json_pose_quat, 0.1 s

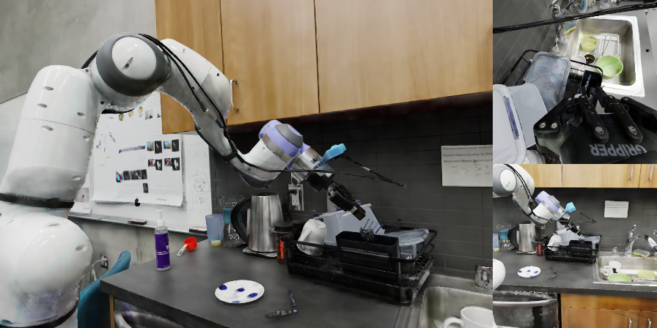R 634 -326 225, 22 -66 -72, -97 -24 -8, 27. Camera -170 -551 387, 81 59 -2, 59 -81 -5
{"arm": {"position": [0.634, -0.326, 0.225], "rotation": [0.202, 0.719, -0.584, 0.318], "gripper": 0.027}}

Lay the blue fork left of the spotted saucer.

{"arm": {"position": [0.645, -0.341, 0.211], "rotation": [0.200, 0.720, -0.582, 0.321], "gripper": 0.026}}
